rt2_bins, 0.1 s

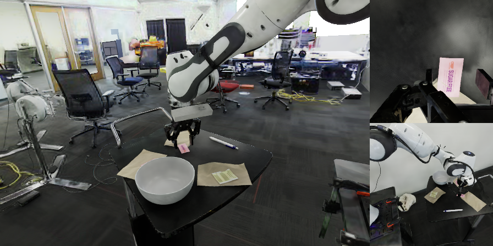R 712 -100 28, -1 1 -100, 68 73 0, 61. Camera 362 538 449, 43 -80 -41, -89 -45 -5

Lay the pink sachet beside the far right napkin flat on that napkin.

0 127 128 127 127 128 127 78
